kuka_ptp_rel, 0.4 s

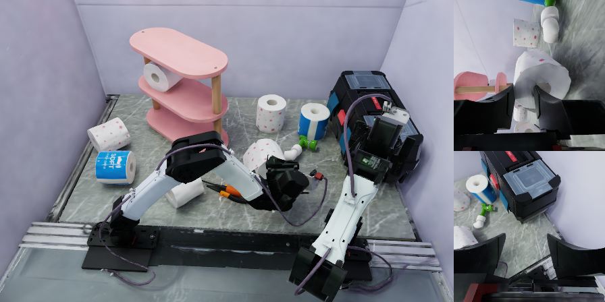R joints -30 22 45 -49 -1 -1, 163 -394 241, 80 -43 -41, -48 -88 0, 87. L joints -80 134 80 26 -73 55, 261 -133 92, 99 -8 -12, -13 -16 -98, 33. Camera -520 -30 884, 72 4 -69, 6 -100 0

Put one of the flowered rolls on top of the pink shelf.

L: PTP_REL {A1 0.07, A2 -0.79, A3 0.32, A4 -0.70, A5 0.08, A6 -0.06}
L: GRIP(0.0)
